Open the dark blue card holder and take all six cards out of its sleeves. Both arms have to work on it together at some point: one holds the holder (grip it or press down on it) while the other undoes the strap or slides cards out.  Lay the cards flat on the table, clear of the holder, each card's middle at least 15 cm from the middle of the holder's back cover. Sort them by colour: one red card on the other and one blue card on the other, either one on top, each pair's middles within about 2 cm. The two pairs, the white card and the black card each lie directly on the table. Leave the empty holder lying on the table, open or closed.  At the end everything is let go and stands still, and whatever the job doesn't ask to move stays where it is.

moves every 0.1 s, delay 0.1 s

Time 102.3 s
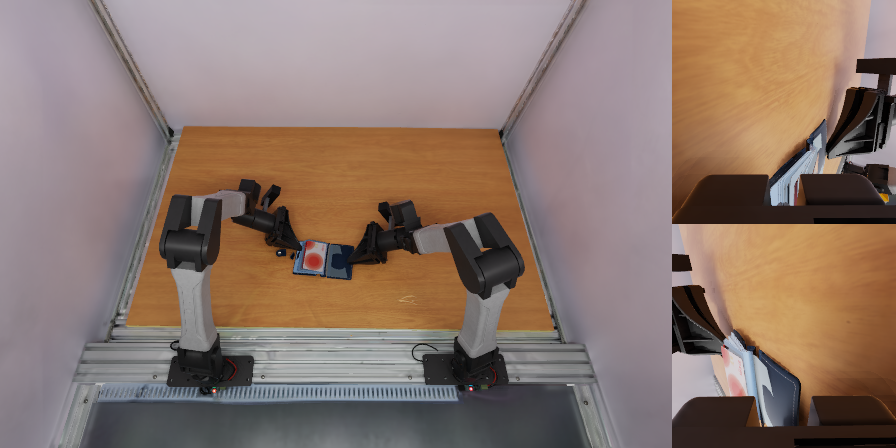C560 R507732355416554510553584493007 L475734362584552486552415495000

R472477506503500505500 L482552486499503522500
R470479508504500506500 L482552486499503522500
R473482510503501506500 L482552486499503522500
R477487510501501504500 L482552486499503522500
R480490508500501503500 L482552486499503522500
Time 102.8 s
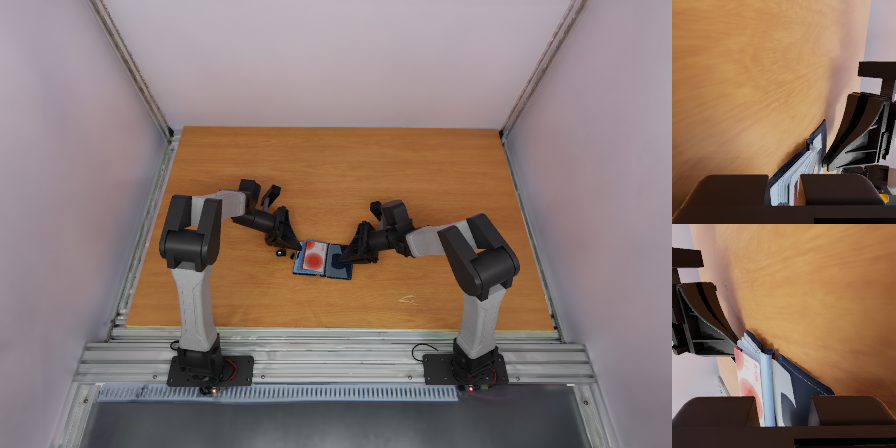C560 R501731355415552511551586495007 L475734362584552486552415495000

R481490508501500503500 L482551486499503522500
R481488509502500503500 L482551486499503522500
R481488509502500504500 L482552486499503522500
R481490508502500503500 L482552486499503522500
R484490507501500503500 L482552486499503522500
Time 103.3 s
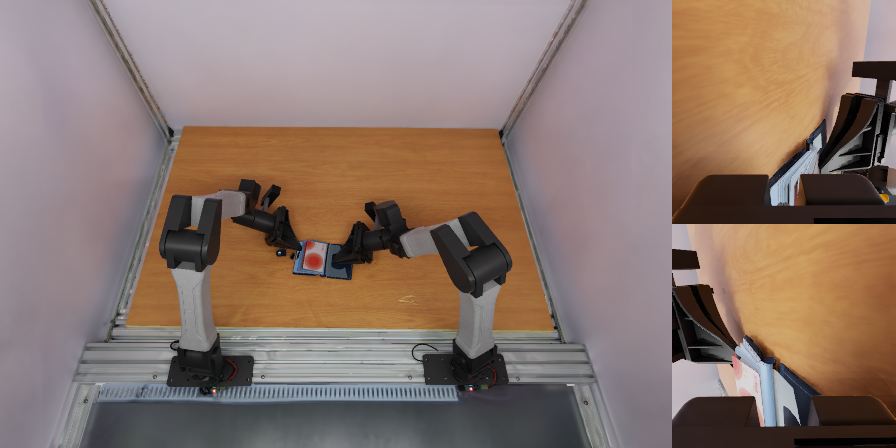C560 R497732356415551511551586494007 L475734362584552486552415495000

R486490506 L482551486499503522500
R488490506 L482552486499503522500
R489490505 L482552486499503522500
R489490505502499502500 L482552486499503522500
R489490505502499502500 L482552486499503522500
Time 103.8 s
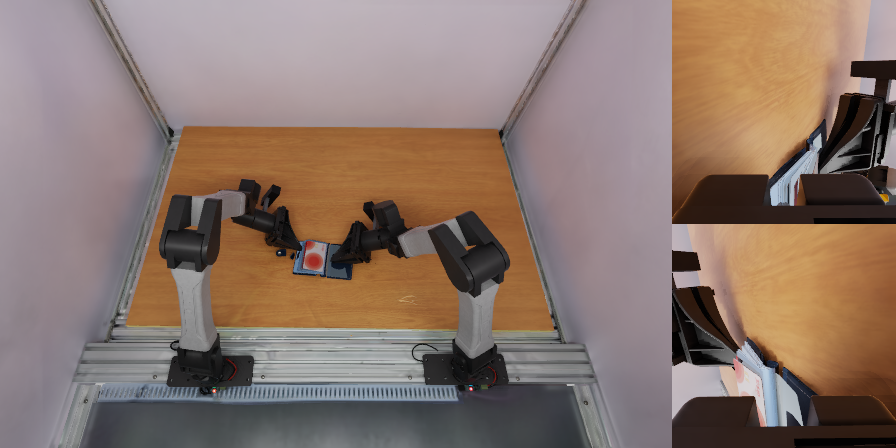C560 R496732356415551511551586493007 L475734362584552486552415495000

R491491504 L482551486499503522500
R495492504 L482552486499503522500
R498494503 L482552486499503522500
R499495501 L482552486499503522500
R499497500 L482552486499503522500
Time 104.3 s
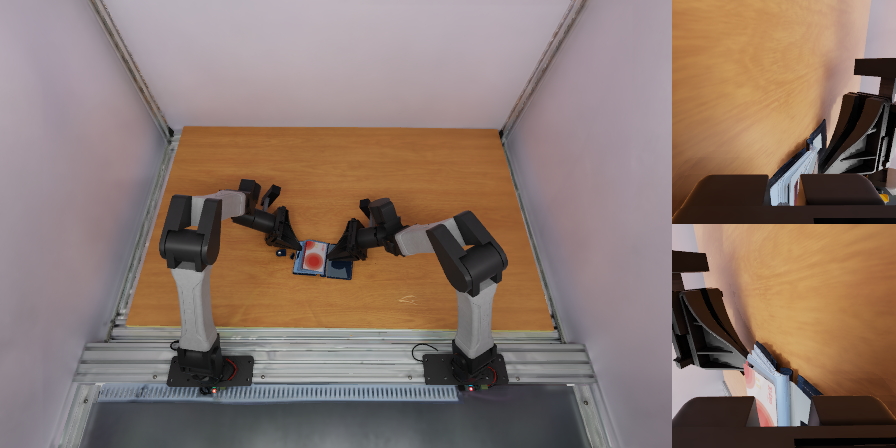C560 R493731357414550511550587494007 L475734362584552486552415495000

R500497500 L482552486499503522500
R500497500 L482552486499503522500
R500497500 L482552486499503522500
R500497500 L482552486499503522500
R500497500 L482551486499503522500
R500498500 L482551486499503522500
R500498500 L482552486499503522500
R500498500 L482552486499503522500
R500498500 L482552486499503522500
L482552486499503522500
L482552486499503522500
L482552486499503522500
